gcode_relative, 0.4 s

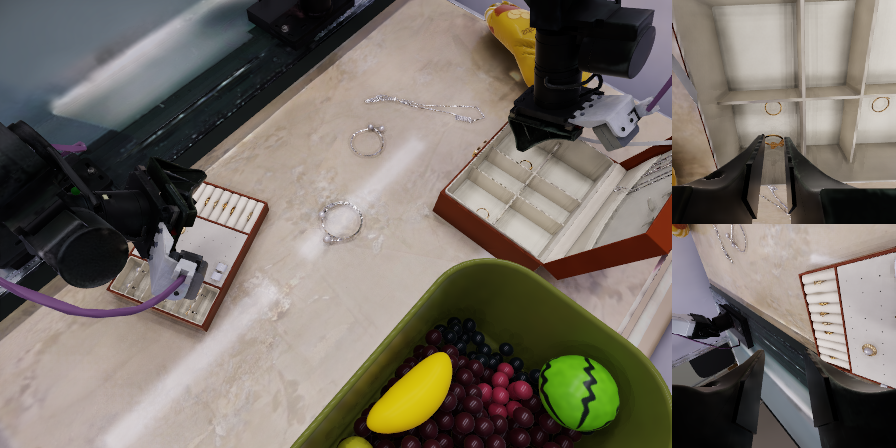R 211 -154 125, 20 74 -64, -5 -64 -76, 39. L 493 269 60, 40 -2 -92, -8 -100 -1, 19. Camera 543 -255 622, -30 34 -89, 75 66 0

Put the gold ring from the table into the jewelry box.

T1 G91 G1 X0.0 Y0.0 Z0.0 A0.0 B0.0 C0.0 S39.5
T2 G91 G1 X2.4 Y-0.3 Z-10.0 A-0.1 B-0.1 C0.1 S14.6
